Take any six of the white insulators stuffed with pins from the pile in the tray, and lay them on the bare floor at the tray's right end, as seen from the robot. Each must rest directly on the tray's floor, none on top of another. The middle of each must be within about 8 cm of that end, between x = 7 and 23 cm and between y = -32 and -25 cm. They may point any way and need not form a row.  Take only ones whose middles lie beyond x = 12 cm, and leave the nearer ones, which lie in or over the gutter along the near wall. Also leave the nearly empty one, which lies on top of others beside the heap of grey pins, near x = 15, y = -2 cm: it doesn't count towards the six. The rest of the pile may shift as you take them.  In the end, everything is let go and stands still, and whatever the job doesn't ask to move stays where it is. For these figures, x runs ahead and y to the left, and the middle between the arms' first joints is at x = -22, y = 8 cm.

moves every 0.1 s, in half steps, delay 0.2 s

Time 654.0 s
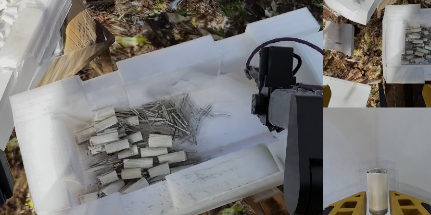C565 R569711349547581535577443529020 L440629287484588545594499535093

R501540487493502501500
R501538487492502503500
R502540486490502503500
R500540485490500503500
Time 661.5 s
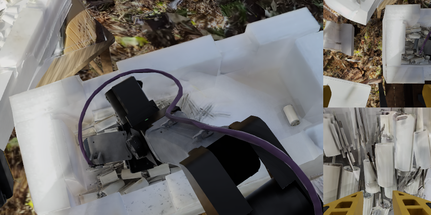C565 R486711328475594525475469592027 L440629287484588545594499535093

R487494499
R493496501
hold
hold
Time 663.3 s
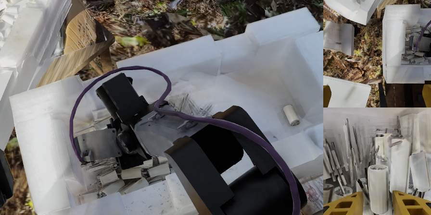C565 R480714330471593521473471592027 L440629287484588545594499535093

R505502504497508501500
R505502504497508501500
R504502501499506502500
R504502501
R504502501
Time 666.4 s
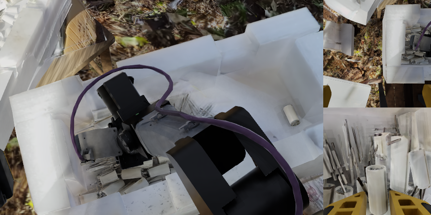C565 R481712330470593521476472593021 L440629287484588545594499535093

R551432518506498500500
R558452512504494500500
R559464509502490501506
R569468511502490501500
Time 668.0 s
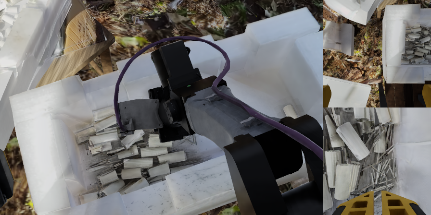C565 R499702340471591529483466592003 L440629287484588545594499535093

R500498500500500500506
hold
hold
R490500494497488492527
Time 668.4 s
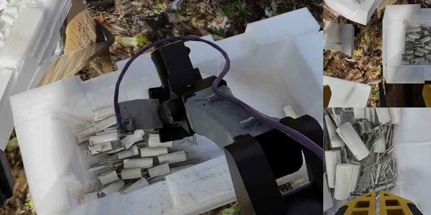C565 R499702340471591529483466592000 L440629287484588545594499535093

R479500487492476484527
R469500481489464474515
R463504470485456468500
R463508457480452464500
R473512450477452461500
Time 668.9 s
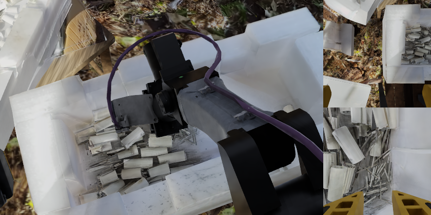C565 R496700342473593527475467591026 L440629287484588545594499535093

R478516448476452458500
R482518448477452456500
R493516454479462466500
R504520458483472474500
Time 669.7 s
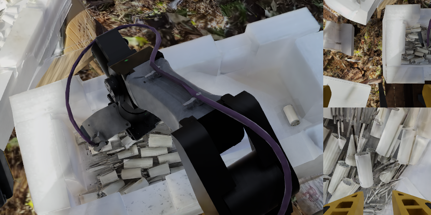C565 R487703337490599511441486580026 L440629287484588545594499535093

R500518478492490488500
R501516481493490491500
R500520483493490491500
R500518483495492491500
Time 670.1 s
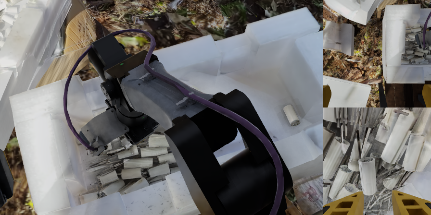C565 R486706336492599509440488579026 L440629287484588545594499535093

R500514485494492493500
R499508487496492494500
R499506487496492494500
R499506487496492494500
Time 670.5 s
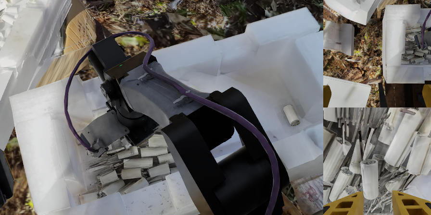C565 R486708336493599507439490579026 L440629287484588545594499535093

R499506487496492494500
R499506487498492495500
R500502489498494495500
R503500493
R505500493
R506500496
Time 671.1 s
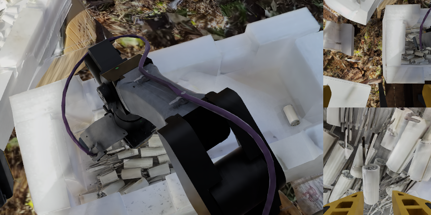C565 R485708335494600507436491576026 L440629287484588545594499535093

R503500497
hold
hold
hold
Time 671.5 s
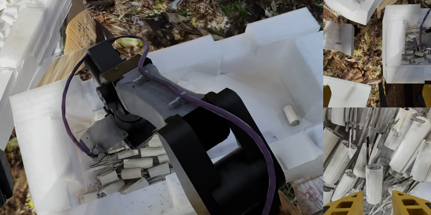C565 R486708334495600506436492576026 L440629287484588545594499535093

R503508499500508500500
R503516497500512500500
R503518497500514500500
R503522497499512502500
R501526498501510503500
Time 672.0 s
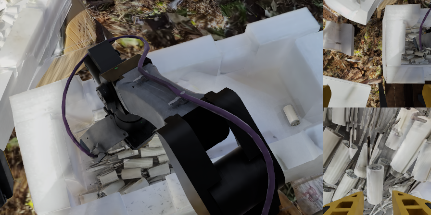C565 R486709334495600506436493577026 L440629287484588545594499535093

R501526498501508503500
R500528500501508503500
R499526504503508503500
R499522504503508503500
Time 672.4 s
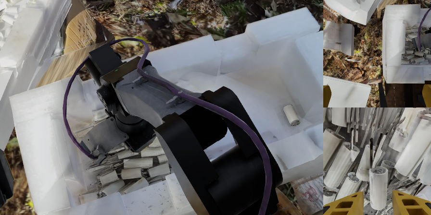C565 R487711333496600504438494578026 L440629287484588545594499535093

R499516504503508503500
R499514504505508504500
R499512504505506504500
R499512504503506503500
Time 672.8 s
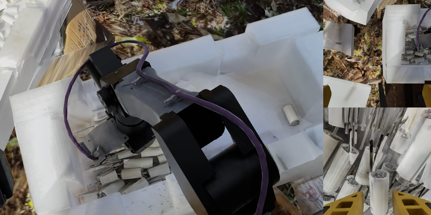C565 R487712333497600504438495578026 L440629287484588545594499535093

R499510504503506503500
R499506504504506501500
R499506502
hold
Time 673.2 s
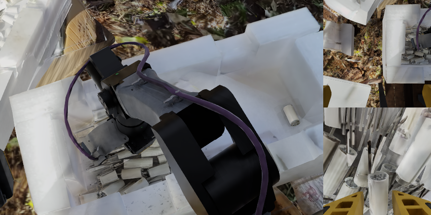C565 R487713334496600505439493579026 L440629287484588545594499535093

hold
hold
hold
hold
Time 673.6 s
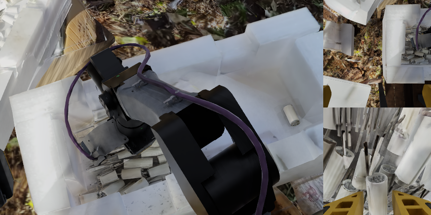C565 R486714334495600506441492580026 L440629287484588545594499535093

hold
R500500500500498500495
R500500500500498500495
R500500500500498500492
R500500500500498500492
R499492504501498503492
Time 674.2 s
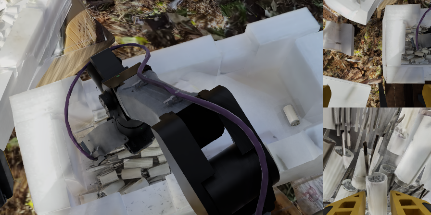C565 R486714334495600506441492580022 L440629287484588545594499535093

R498484506503498503495
R498478506503500503495
R498470506504500501506
R500460506
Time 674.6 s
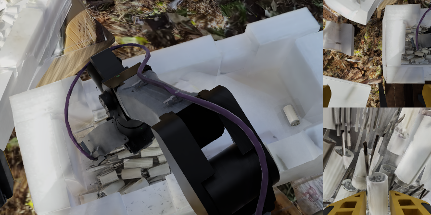C565 R486714334495600506441492580020 L440629287484588545594499535093

R500450506
R509432506505502504500
R517414507507504505500
R542404515511508509500
R563406521515512510500
R568428519511512509500
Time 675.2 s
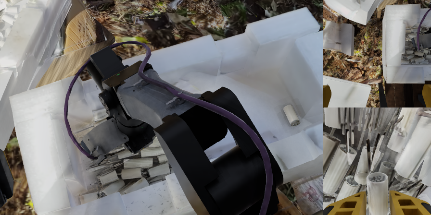C565 R487710334495600507441491580020 L440629287484588545594499535093

R573448527511510509500
R570460535513508510500
R578462542516508513500
R551458540518506514500
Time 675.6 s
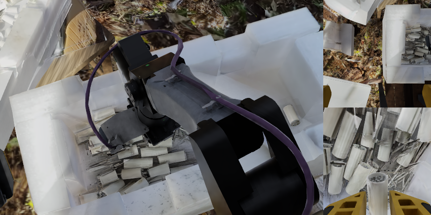C565 R498704336494599511448487584021 L440629287484588545594499535093

R544454546521504517500
R545456548523504518500
R561460553524506521500
R550460548521504517500
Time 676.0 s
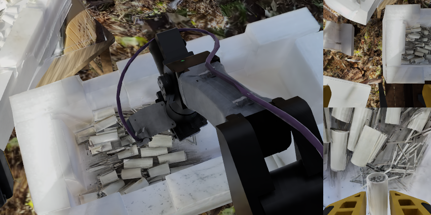C565 R509704339493599514454485587021 L440629287484588545594499535093

R549458550524504516500
R547456554526502517500
R559456556527504519500
R551456551524504516500
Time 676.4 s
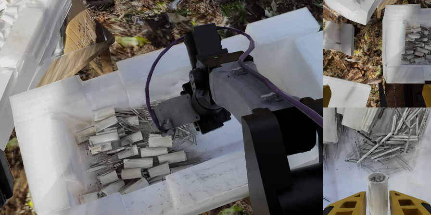C565 R520704343491598518460480589021 L440629287484588545594499535093

R551454551526504515500
R551456551526504517500
R562458555527506518500
R553458550524504514500
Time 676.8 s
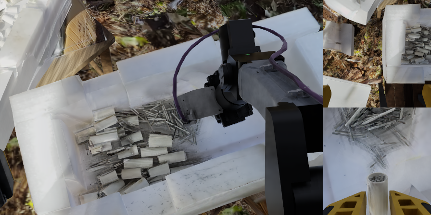C565 R530704348488596524467473591021 L440629287484588545594499535093

R553462551525504512500
R551468555524502514500
R556470559526504515500
R562486566524506514500
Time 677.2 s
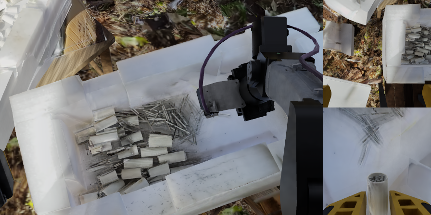C565 R540703352486594530474467591021 L440629287484588545594499535093

R548498569525504512500
R534500570525502512500
R520500562524500510500
R515494560522498509500
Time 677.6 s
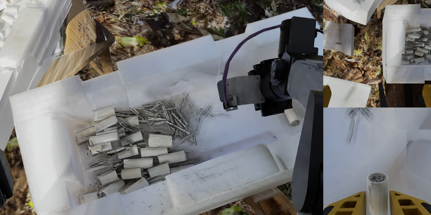C565 R549706356484592535481462591021 L440629287484588545594499535093

R512490556523498507500
R511488552521498506500
R511484548519498506500
R511486543517498505500
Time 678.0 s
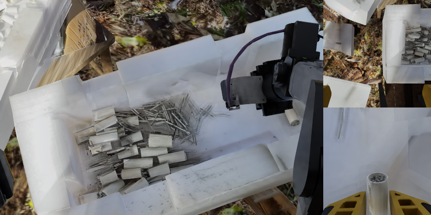C565 R551711360482591538483459590021 L440629287484588545594499535093

R510486541517498505500
R511488541517498505500
R511486541516498504500
R511482537515498506500
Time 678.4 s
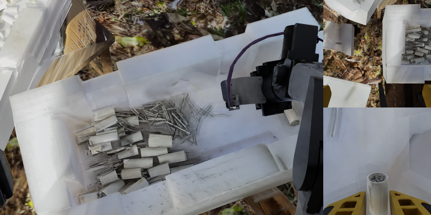C565 R551713361482590539483458589021 L440629287484588545594499535093

R509476536516498504500
R509470536516498504500
R507470535516498504500
R507472535516498504500
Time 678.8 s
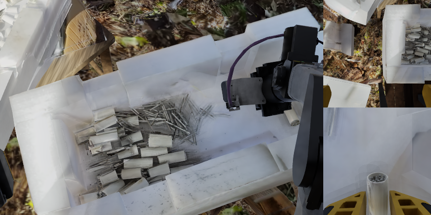C565 R551715361482590539484458589021 L440629287484588545594499535093

R507476531514498503500
R505482519510498502500
R501490509
R499496504
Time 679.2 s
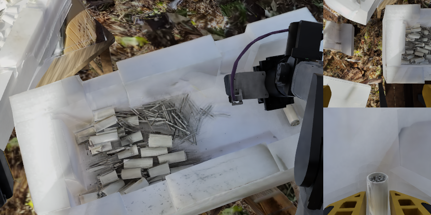C565 R552712365481588544484453587021 L440629287484588545594499535093

hold
hold
hold
R499508502
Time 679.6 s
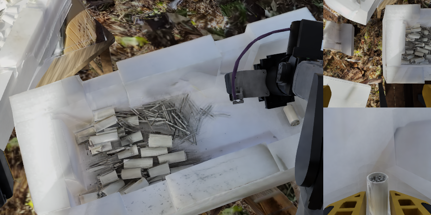C565 R552712366480587545484452586021 L440629287484588545594499535093

R499518502
R499522502
R500528500
R499530497
R499530497
R499524497
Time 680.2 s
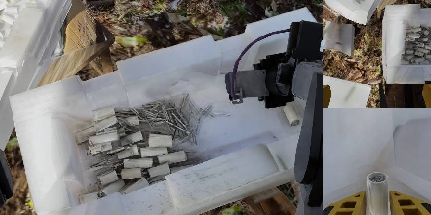C565 R552713367480586546484451585021 L440629287484588545594499535093

R499524497
R497526497
R498524495
R499520493
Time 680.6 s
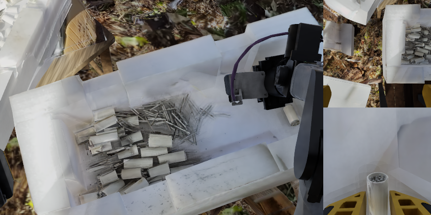C565 R553715367480586546484451585021 L440629287484588545594499535093

R497516492
R497514492
R497514492
R497514490
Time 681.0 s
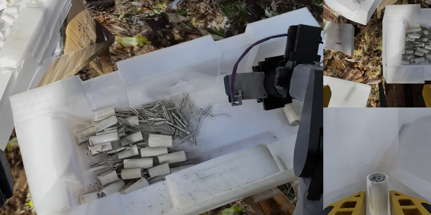C565 R553716368480586547484450585021 L440629287484588545594499535093

R497512492
R497508492
R499506493
R500504494
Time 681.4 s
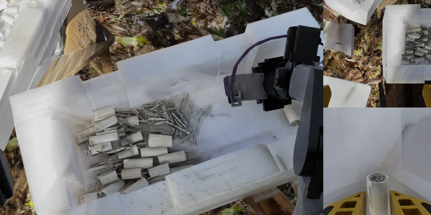C565 R553717367480587546484451586021 L440629287484588545594499535093

R500504494
R500504496
R500504496
hold
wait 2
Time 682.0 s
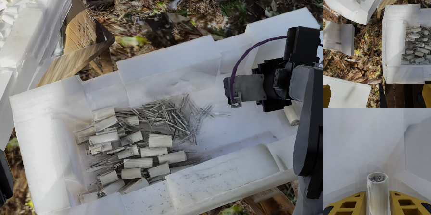C565 R552718367480587545484451586021 L440629287484588545594499535093

hold
hold
R502500501500500500514
R502500501500500500506
hold
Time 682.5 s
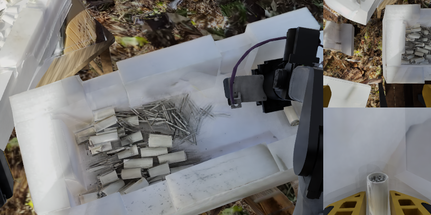C565 R552718367480587545484452586023 L440629287484588545594499535093

hold
hold
hold
hold
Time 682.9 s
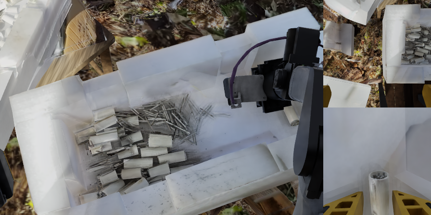C565 R552718367480587545484452586027 L440629287484588545594499535093

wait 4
R500490504
R499480508504500500500
R500472504
R501462503
R501448496
R497432490502500501500
R481412477497498503500
R466400462490496504500
R443412453486496507500
R422430447482496508500
R413446443479496509500
